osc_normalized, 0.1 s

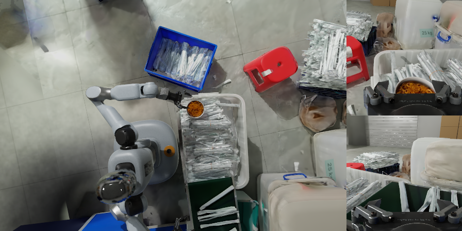R 304 -445 594, 90 36 -26, 38 -93 1, 102. L 412 365 595, 82 -35 -45, -33 -94 12, 82. Camera 343 285 2004, -4 0 -100, 99 -14 -4

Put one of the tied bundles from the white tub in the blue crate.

[0.000, 0.000, 0.000, 0.000, 0.000, 0.000, -1.00, 0.090, -0.127, -0.031, -0.020, 0.062, 0.033, -0.58]
